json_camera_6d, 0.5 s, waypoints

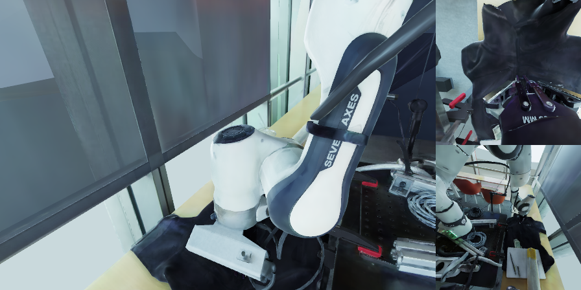R 52 290 489, 7 90 42, -90 -12 42, 14. Camera 515, -9 -91 -41
{"arm": {"position": [0.052, 0.290, 0.489], "rotation": [-0.436, 0.408, -0.803, -0.897, -0.123, 0.424], "gripper": 0.014}}

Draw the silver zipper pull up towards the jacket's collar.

{"arm": {"position": [0.016, 0.323, 0.426], "rotation": [-0.459, 0.405, -0.791, -0.884, -0.118, 0.453], "gripper": 0.000}}
